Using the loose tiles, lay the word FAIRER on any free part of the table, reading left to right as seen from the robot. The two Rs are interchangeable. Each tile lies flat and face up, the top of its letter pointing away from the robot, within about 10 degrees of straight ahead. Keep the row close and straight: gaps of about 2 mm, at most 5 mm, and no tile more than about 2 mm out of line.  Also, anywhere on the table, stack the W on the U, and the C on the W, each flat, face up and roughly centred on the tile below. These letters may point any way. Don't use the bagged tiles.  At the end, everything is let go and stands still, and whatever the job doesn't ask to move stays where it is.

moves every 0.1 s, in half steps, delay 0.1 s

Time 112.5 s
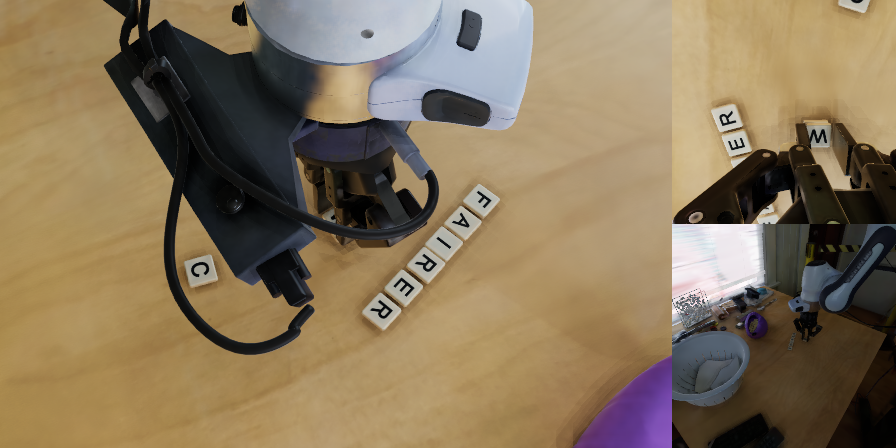C564 R502633316500600499446501584034e449483379

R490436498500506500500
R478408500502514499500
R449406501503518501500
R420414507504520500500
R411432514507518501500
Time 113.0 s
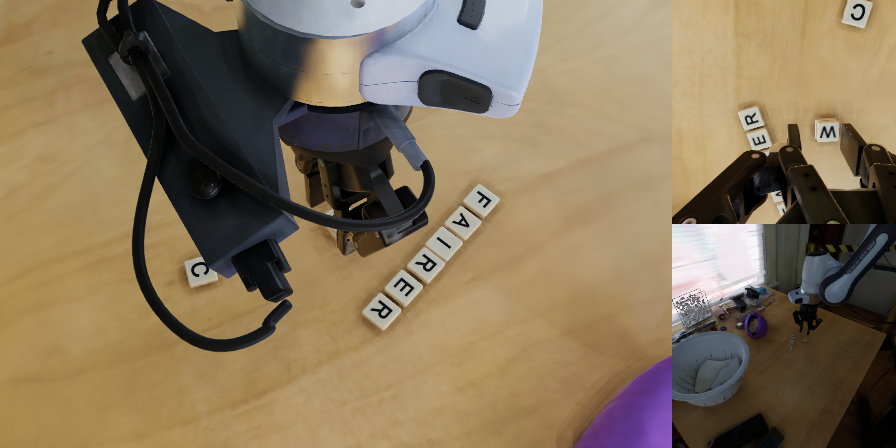C564 R499623311500600496451504587036e446480382

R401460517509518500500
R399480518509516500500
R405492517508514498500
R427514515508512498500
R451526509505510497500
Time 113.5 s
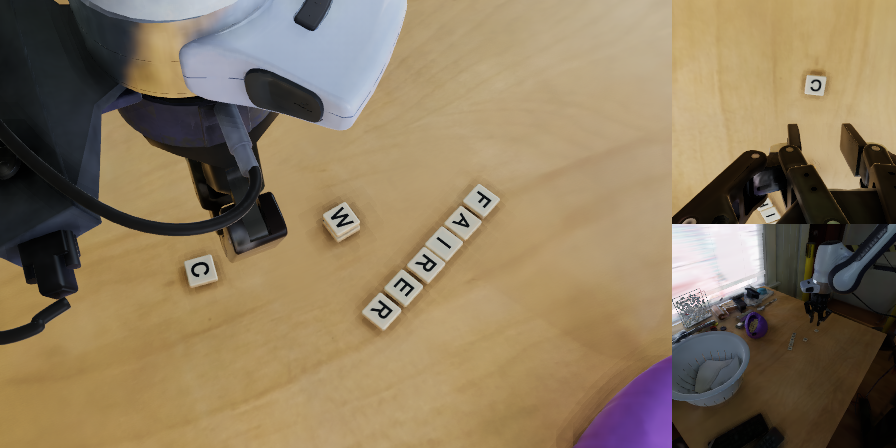C564 R481620309498600498463502593036e441476385

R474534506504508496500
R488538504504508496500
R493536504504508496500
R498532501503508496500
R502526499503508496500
